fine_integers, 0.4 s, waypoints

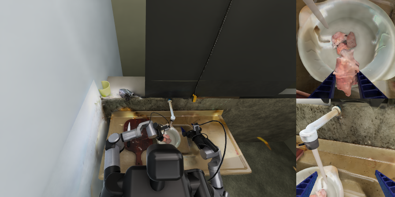R 437 -320 306, 92 26 -29, 28 -96 1, 103. L 405 -109 174, 20 -46 -87, -93 -36 -2, 38. Camera -76 64 1216, 68 -4 -73, -3 -100 3
43697,-31986,30644,-23772,-3466,-17735,10340,40491,-10903,17396,22983,-15883,6360,3812

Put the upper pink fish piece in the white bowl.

43698,-31986,30644,-23772,-3466,-17735,10340,42421,-17237,10406,22974,-14645,7229,3479
